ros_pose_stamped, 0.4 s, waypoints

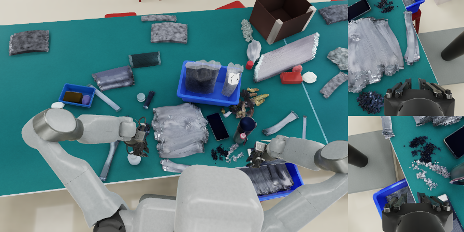R 391 -325 64, 2 21 -98, 99 -14 -1, 28. L 363 193 142, -2 -30 -95, -99 13 -2, 20. Camera -41 44 1384, 45 3 -89, 10 -100 2
right_pose: {position: {x: 0.3915, y: -0.3247, z: 0.0636}, orientation: {x: -0.750, y: -0.653, z: -0.078, w: 0.074}}
right_gripper: {position: 0.0276}
left_pose: {position: {x: 0.3629, y: 0.1931, z: 0.1421}, orientation: {x: 0.651, y: -0.744, z: 0.107, w: 0.110}}
left_gripper: {position: 0.0195}

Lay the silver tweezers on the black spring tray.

right_pose: {position: {x: 0.4827, y: -0.4335, z: 0.0495}, orientation: {x: -0.716, y: -0.696, z: -0.035, w: 0.033}}
right_gripper: {position: 0.0279}
left_pose: {position: {x: 0.3626, y: 0.2559, z: 0.1754}, orientation: {x: 0.707, y: -0.681, z: 0.143, w: 0.130}}
left_gripper: {position: 0.0198}
